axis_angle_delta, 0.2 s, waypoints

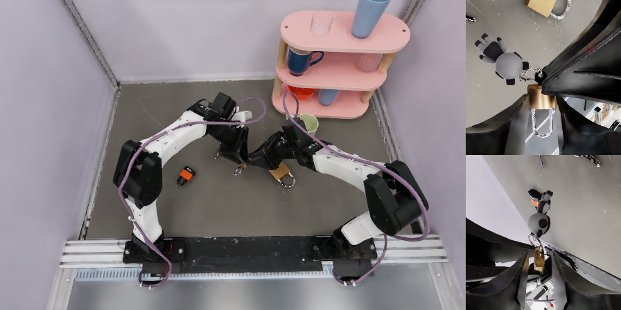R 272 -25 139, 33 71 -63, -49 -44 -75, 27. L 263 5 147, -10 -62 -78, -34 -72 61, 29. Camera -171 15 975, 48 3 -88, -1 -100 -4

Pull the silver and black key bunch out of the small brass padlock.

right position: 0.3 0.1 0.1; rotation: 0.41 -0.62 -0.67 0.7; gripper: 2.8
left position: 0.0 0.0 0.0; gripper: 0.0
